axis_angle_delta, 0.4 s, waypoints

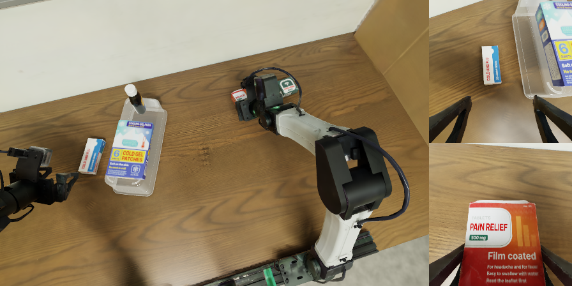R 531 -223 56, 64 9 -76, 13 -99 -1, 67. L 405 352 159, 54 -32 -78, -45 -89 6, 73. Camera 153 1 766, 35 -10 -93, -27 -96 0

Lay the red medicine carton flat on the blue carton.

right position: -2.4 11.8 8.8; rotation: 0.02 -0.16 0.99 18.9; gripper: 6.5
left position: -7.1 -2.3 7.3; rotation: -0.30 -0.77 -0.56 14.1; gripper: 7.4
